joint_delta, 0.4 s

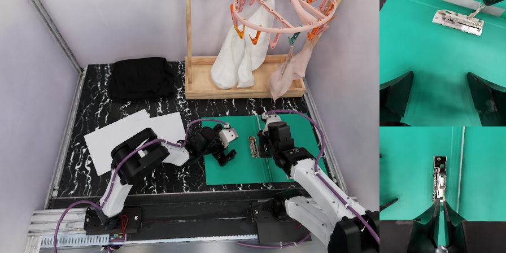R joints 11 55 26 -22 5 7, 236 -269 74, 64 3 -77, 4 -100 -1, 7. L joints -56 123 59 37 13 6, 266 -148 20, 30 -85 -44, -94 -33 0, 91. Camera -104 20 899, 48 -1 -88, -4 -100 -1

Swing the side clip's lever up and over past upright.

R521475413533520522496 L503503494482476487501
